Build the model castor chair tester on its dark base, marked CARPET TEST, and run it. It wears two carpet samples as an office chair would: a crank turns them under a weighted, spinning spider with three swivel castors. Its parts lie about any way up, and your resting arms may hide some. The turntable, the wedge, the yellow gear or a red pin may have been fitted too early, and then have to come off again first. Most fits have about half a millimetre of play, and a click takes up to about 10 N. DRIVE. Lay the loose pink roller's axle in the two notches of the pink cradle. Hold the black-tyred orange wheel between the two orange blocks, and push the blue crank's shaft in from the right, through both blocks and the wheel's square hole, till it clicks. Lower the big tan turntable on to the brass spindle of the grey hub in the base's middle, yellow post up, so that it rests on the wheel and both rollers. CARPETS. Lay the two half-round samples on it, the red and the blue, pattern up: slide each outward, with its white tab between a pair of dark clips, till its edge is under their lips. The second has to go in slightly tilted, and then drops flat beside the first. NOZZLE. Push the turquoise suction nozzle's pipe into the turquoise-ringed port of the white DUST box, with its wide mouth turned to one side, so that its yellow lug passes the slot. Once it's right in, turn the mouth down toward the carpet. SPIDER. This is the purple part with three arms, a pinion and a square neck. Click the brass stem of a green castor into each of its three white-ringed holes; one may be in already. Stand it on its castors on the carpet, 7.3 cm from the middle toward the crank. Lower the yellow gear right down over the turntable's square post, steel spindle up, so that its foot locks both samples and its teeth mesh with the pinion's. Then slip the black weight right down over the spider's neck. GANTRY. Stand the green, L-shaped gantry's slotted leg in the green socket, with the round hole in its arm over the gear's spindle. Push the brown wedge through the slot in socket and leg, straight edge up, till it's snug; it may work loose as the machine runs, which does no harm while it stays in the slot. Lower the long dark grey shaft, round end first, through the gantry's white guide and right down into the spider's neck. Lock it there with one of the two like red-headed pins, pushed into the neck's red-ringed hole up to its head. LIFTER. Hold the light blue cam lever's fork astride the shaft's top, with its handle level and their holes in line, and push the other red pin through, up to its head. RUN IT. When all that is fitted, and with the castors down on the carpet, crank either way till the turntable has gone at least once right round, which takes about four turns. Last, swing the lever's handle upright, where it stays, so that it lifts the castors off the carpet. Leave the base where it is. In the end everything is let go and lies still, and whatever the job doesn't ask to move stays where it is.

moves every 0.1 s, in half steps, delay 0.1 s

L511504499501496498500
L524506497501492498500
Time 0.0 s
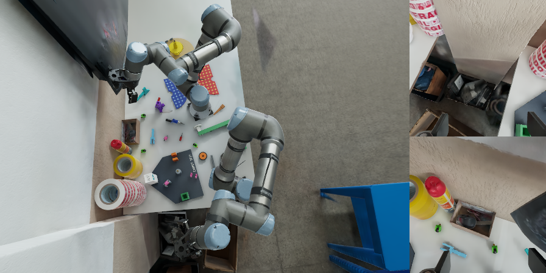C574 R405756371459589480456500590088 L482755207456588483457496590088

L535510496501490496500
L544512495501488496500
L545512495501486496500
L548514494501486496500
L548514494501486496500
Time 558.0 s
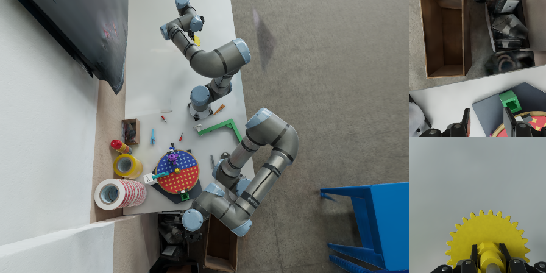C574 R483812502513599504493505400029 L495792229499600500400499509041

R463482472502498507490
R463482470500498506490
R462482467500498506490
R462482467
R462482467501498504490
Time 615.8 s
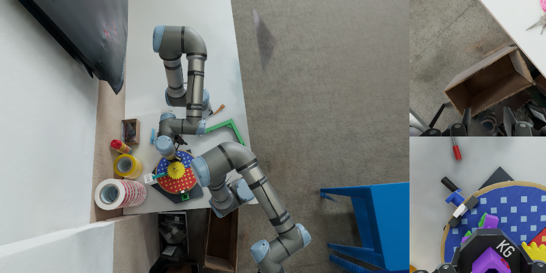C574 R459816304499600499588500452064 L576792174500600500443500418041

R500508500
R500506500
R500506500
R500506500
R500504500
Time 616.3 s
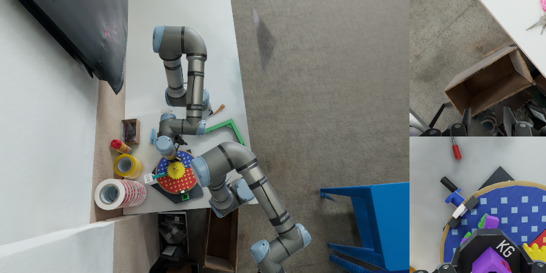C574 R459817304499600499588500452064 L576792174500600500443500418041

hold
R500500500
hold
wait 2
R500500500500500500514
R500500500500500500511
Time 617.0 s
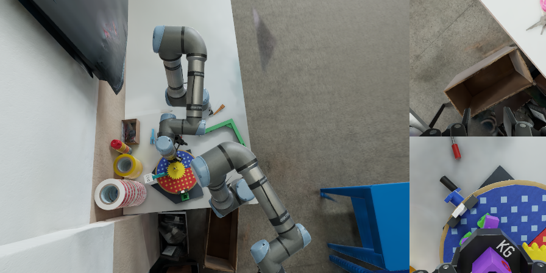C574 R459817304499600499588500452064 L576792174500600500443500418041

R500500500500500500511
R500500500500500500511
R500500500500500500511
hold
hold
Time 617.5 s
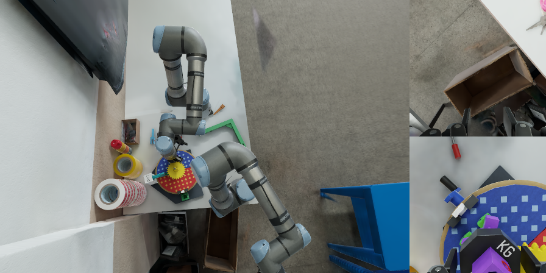C574 R459817304499600499588500452074 L576792174500600500443500418041

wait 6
R500486500
R502472501
R502436501
R502402501
R502414501
R502434501
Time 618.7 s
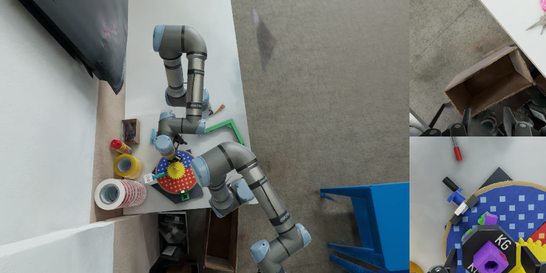C574 R459811304499600499588500452074 L576792174500600500443500418041

R502460501
R503478499
R501488498
R501494498
hold
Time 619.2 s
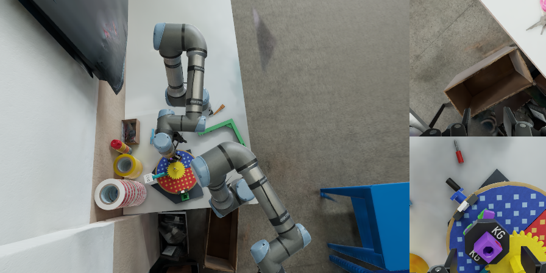C574 R459805304499600499588500452074 L576792174500600500443500418041

hold
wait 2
R498496508 L488498505504496501500
R493492517 L478494510506492502500
R490486526 L466492515507490504500
R486482531 L461490517509488505500
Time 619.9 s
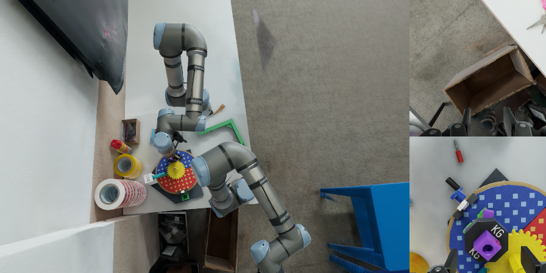C574 R459804305499600498588500452074 L575792175499600501444500417041

R485480535 L456490520509486505500
R484478537 L454488519509486505500
R484478537500498500500 L454488519510486503500
R485480533 L459488518510488503500
R485480533 L459490518510488503500
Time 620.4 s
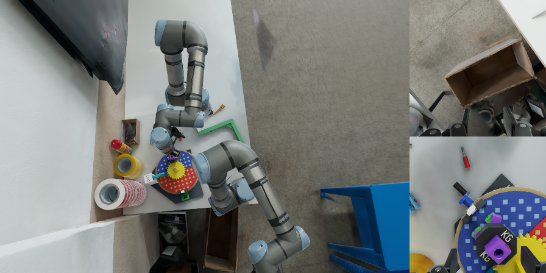C574 R457801309499600498588500453074 L568791177497600505449503414041

R485482533 L460490521508488502500
R485482535 L458490520508488502500
R485482535 L457490522508486500500
R486482538503498499500 L455490522508486500500
R486482538 L455490522510486501500
